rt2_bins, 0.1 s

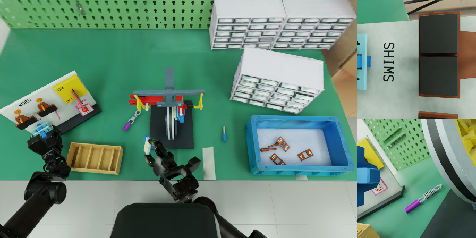R 407 101 158, 72 64 -27, -52 23 -82, 70. L 491 568 87, 78 60 -19, 61 -79 0, 79. Camera 138 -19 990, 43 1 -90, 2 -100 0

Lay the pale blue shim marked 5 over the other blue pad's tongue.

0 128 128 128 128 128 128 184 128 128 128 128 128 128 64
